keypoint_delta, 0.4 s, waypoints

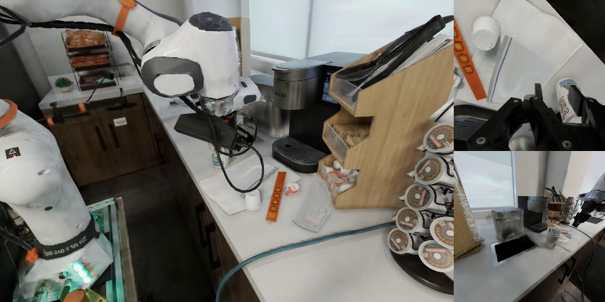R -28 323 568, 1 93 38, -88 -17 44, 40. Camera 475, -4 50 87, 100 7 0

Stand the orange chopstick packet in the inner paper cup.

R604592393533476538513497513
